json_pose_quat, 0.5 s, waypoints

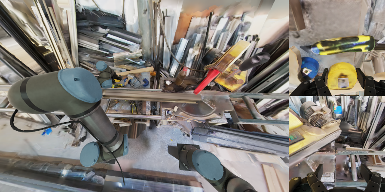R 378 -695 437, 49 -3 -87, 0 -100 4, 88. L 645 349 48, 30 0 -95, 0 100 0, 68. Camera 86 -14 777, 46 7 -89, 6 -100 -5
{"right": {"position": [0.378, -0.695, 0.437], "rotation": [0.018, 0.967, 0.004, 0.253], "gripper": 0.088}, "left": {"position": [0.645, 0.349, 0.048], "rotation": [0.152, -0.001, 0.988, 0.000], "gripper": 0.068}}

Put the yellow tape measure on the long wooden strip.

{"left": {"position": [0.645, 0.348, 0.036], "rotation": [0.151, -0.002, 0.989, 0.000], "gripper": 0.028}}
